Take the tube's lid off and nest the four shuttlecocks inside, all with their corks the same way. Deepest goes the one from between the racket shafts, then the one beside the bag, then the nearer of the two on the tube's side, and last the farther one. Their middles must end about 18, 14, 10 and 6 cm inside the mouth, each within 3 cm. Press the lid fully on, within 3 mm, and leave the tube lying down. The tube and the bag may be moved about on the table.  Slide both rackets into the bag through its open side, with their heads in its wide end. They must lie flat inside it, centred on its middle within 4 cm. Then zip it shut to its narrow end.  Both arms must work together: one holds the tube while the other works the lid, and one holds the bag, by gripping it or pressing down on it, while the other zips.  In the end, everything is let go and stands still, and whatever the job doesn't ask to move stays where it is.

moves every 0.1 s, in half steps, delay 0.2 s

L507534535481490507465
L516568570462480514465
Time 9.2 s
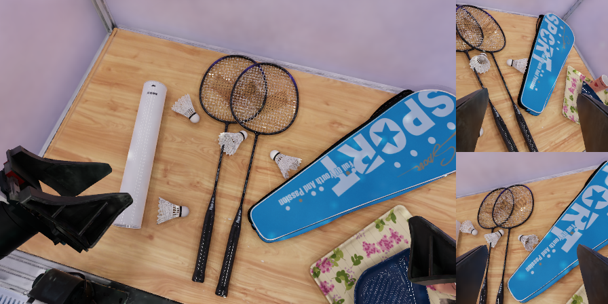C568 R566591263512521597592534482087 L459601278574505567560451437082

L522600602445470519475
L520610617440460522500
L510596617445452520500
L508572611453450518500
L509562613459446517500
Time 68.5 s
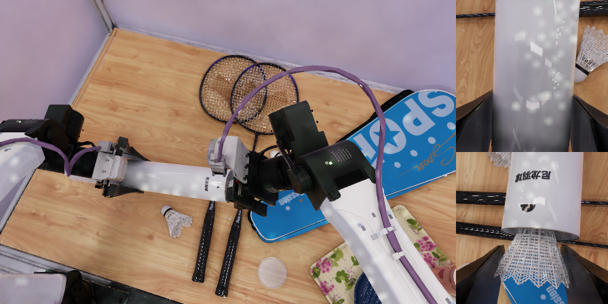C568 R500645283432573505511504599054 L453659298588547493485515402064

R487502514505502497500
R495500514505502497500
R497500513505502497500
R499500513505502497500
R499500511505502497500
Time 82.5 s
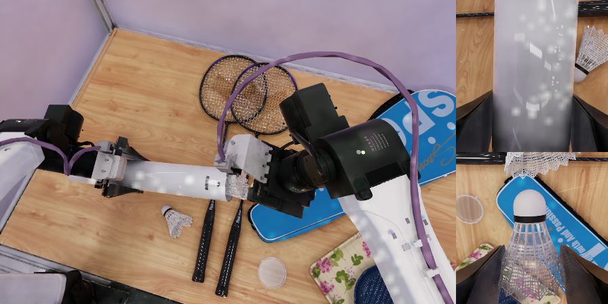C568 R521637281468594510520497598052 L453659298588547493485515402064

R501502496
R501498496
R501496498
R499496498
R500496500
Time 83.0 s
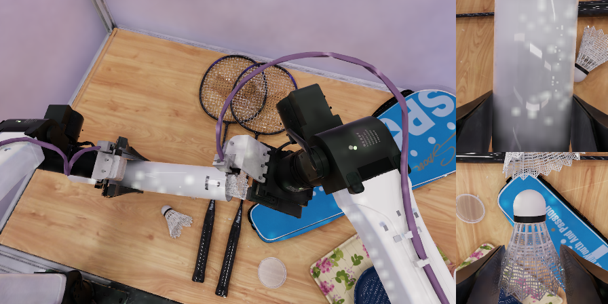C568 R521639281469595507521500598052 L453659298588547493485515402064

R499496502
R499496502
R499496502
R499496502
R499496502
R481504505505502488500
R463512510508502475500
R449518511507502471500
R449526511505504472500
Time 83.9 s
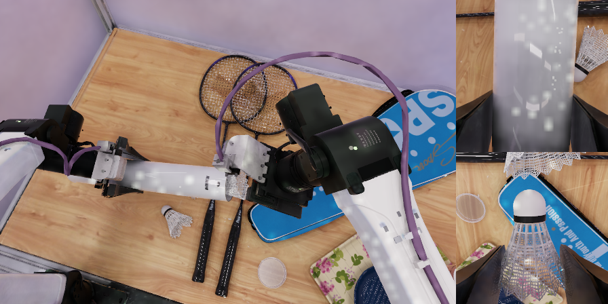C568 R517638281472596509519496598052 L453659298588547493485515402064

R466526511501508479500
R476520512500510485500
R474514513502508491500
R468514511502506493500
R467516507500504494500
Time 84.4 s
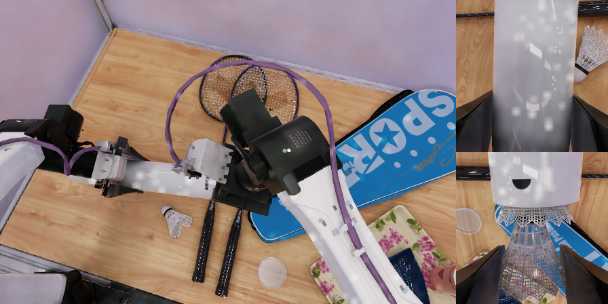C568 R509642283480597510520494598053 L453659298588547493485515402064

R469516506500504494500
R477514506498504494500
R488510503498504494500
R492508502499504496500
R491508498498504494500
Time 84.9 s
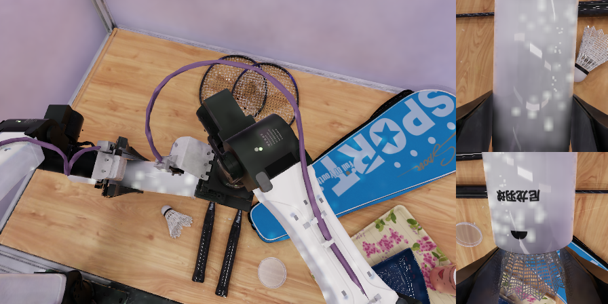C568 R502644285481598511520493598053 L453659298588547493485515402064

R487508499
R482510503
R485514500
R486512502
R488512501
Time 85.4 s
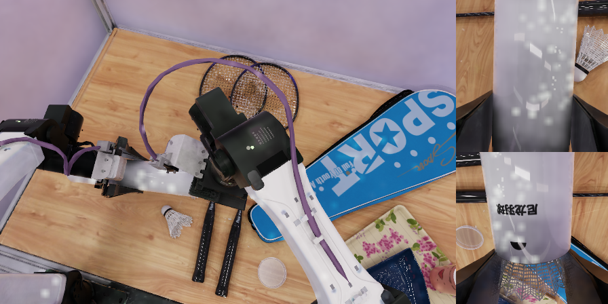C568 R501644285482598510521493597053 L453659298588547494485515402064

R488510501
R488510501
R488510501
R486510502
R488510501
R488510501
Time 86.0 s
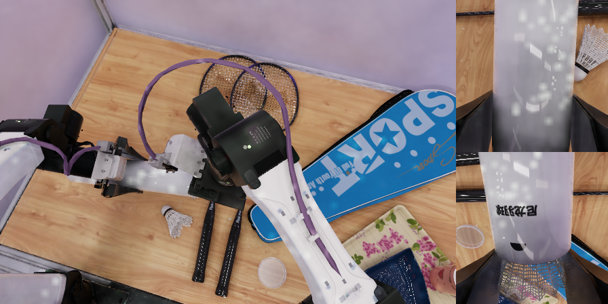C568 R501645285484598511522493597053 L453659298588547494485515402064

R488508503
R489508505
R491504506
R491502506 L504496499
R493500506 L504496499
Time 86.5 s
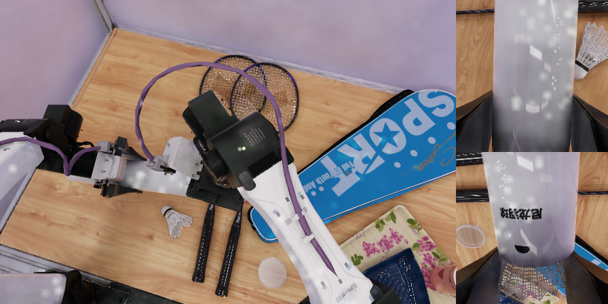C568 R500646285485598510522494597053 L452660298587548494485515402064

R493502506 L504496499
R493500506 L504496499
R493500506 L504496499
R493500504 L504496499
R493500504 L504496499
R493500504 L504496499
R493500504 L504496499
R495500503 L504496499
R495500503 L503496497
R495500503 L503496497
R495498503 L505496497
R495496503 L505496497
R495496503 L505496497
R495496503503498503523 L505496497
R495496503503498503523 L505496497
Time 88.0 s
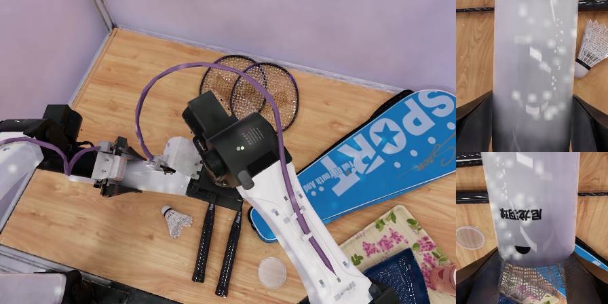C568 R500646285485598510522494597053 L452660298587549494485516402064

R494498502503498503519 L505496497
R506496492
R530496482493502489500 L485512500503500510500
R541488481495504487500 L482516501502500514500
R541486483495504487500 L482516501502500514500
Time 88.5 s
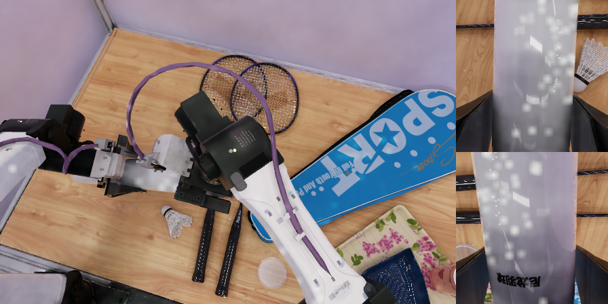C568 R494648288478597513520492598075 L455657298591542494486515402064

R562462478497502497500 L484516500502500514500
R582438472500502508500 L485516500503500512500
R594418471505500519500 L487512499503500510500
R587398477512500530500 L490510501502500508500
R529434478514508529500 L464510512497474503500
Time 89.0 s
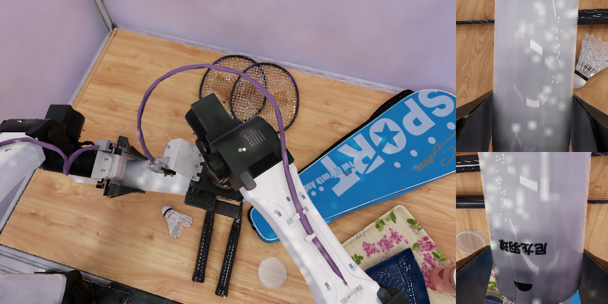C568 R504645283480598509522496597075 L454658297589545493485516402064

R476488473509516525500 L440508524492448500500
R421552467498526517500 L418504534489426497500
R386582466495538514500 L415496547491418496500
R373582471499546513500 L417496553490418494500
R383570479505554511500 L415498555490416492500
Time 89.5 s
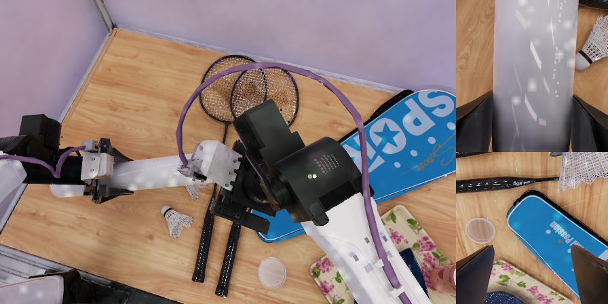C568 R504642276471595514531496595075 L442660298586548518515510402064

R391562487507560511500 L410500559490414492500
R396564490507564511500 L406498560490412492500
R397572494504562509500 L403494563490412494500
R396586498502560506500 L399492564493412496500
R405594525501546502500 L427490552497436497500
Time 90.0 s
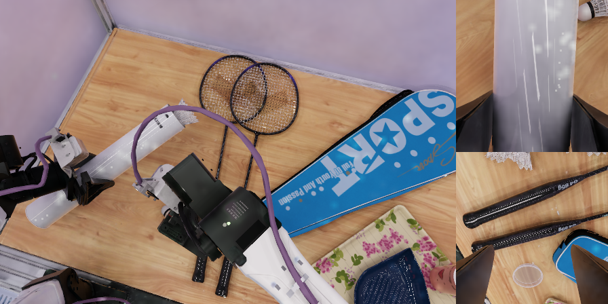C568 R483654268471593522555497584075 L425662303567550555563500422064

R415594547500534500500 L455490541501460498500
R441556551505522503500 L478488533506480498500
R464522543507516504500 L486490526509490502500
R485500522507510504500 L490490523509496502500
R489494520509508502500 L493490520509498504500
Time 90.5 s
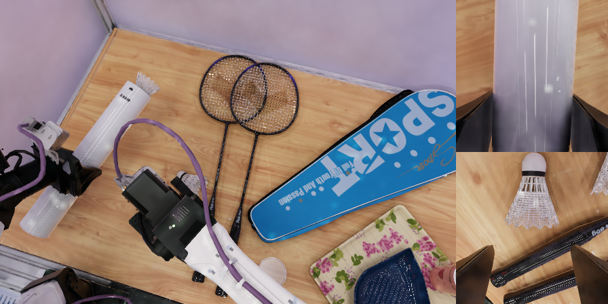C568 R470669271476594523568499573075 L417662307551553568582495442064

R492498517507506502500 L494490518509500504500
R493498514506506500500 L496492516509500504500
R493500512504504501500 L497496511507500502500
R496502507 L499500504
R497506503
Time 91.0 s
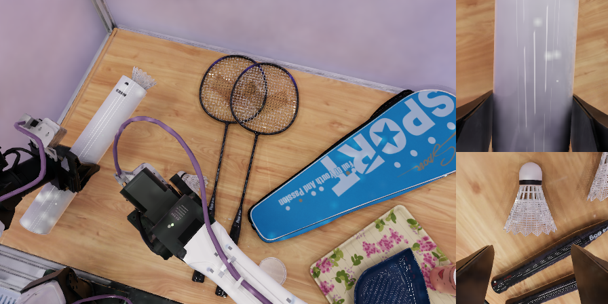C568 R469668273475593527570498572075 L416661309549551571583499444064

R500512500 L501504498
R501510498 L501504498
R501508498
hold
hold
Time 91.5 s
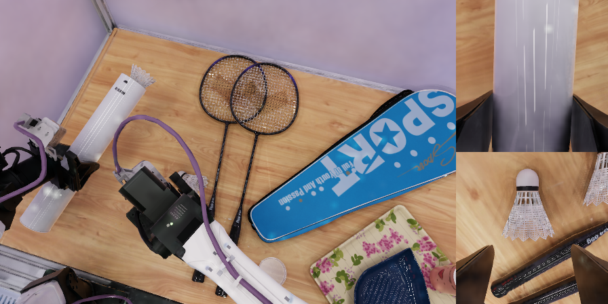C568 R468669274476593527570498571075 L416661310549550571583499444064

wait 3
R495524497
R493546498
R491558496
R493566496
R491558498
R490546501
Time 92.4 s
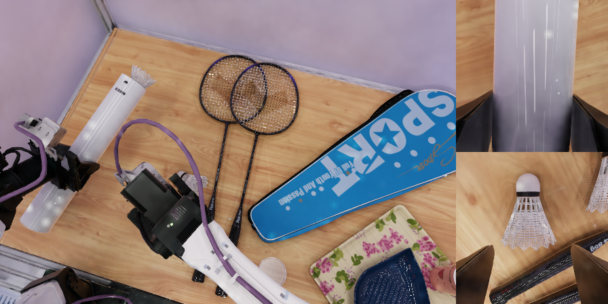C568 R467674274475593527570497571075 L416661310549550571583499444064

R492538502
R494534500
R498534499
R499534498
R499534496
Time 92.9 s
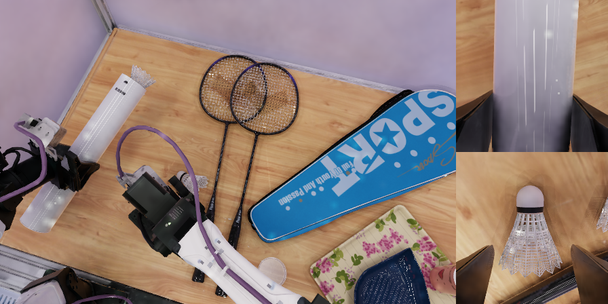C568 R465679276474592528570498571075 L416661310549550571583499444064

R501534496
R503528495
R504522493
R504518493
R506516492
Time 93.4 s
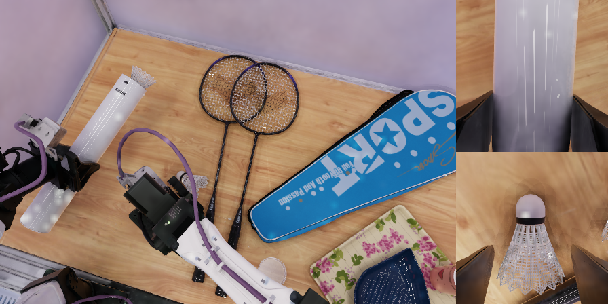C568 R465682277474592528570498571075 L416661309549551571583499444064

R506516492
R506516490
R506514492
R503510495
R501506496
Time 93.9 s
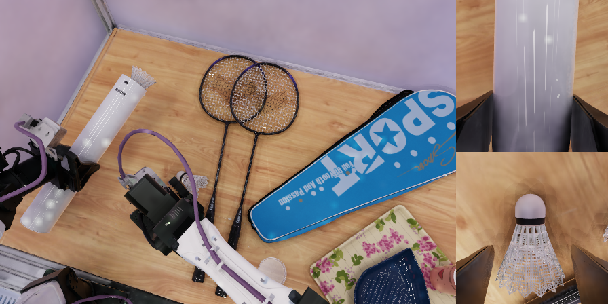C568 R465683276475593528570498571075 L416661309549551571583499444064

hold
hold
hold
hold
hold
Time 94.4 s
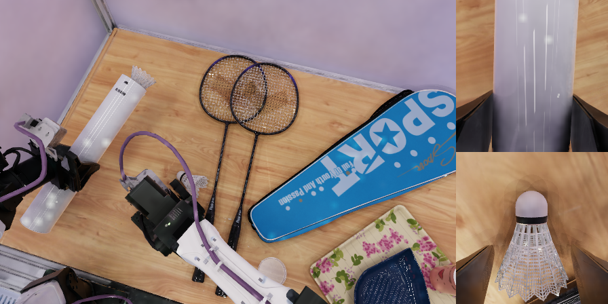C568 R466684275476593527570498571075 L416661309549551571583499444064

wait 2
R501498502500500500494
R501498502500500500494
R501498502500500500488
R500498500500500500488
R501498502500500500488
R501498502500500500488
R499498502500500500488
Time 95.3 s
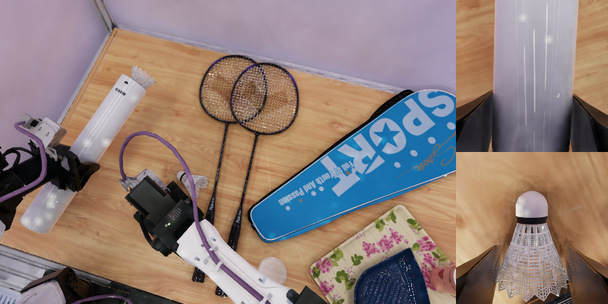C568 R466684275476593527570498571058 L416661309549551571583499444064

R499498502500500500488
R498498501500500500488
R499498502500500500494
R501498502500500500494
R508454492500500500494
